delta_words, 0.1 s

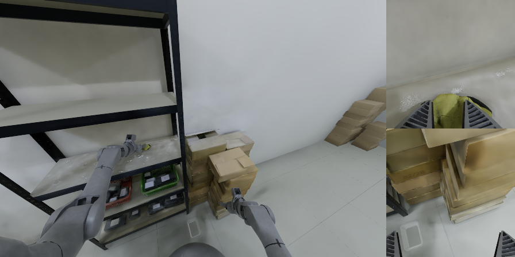R 249 854 378, 0 88 48, 100 0 -1, 119. L -419 606 705, -1 57 82, 100 0 1, 36. Base. Camera 636, 0 53 85, 100 0 0

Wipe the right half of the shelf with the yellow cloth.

R right 0 close 1 L left 10 near 4 tipaway 0 close 1 B500500500
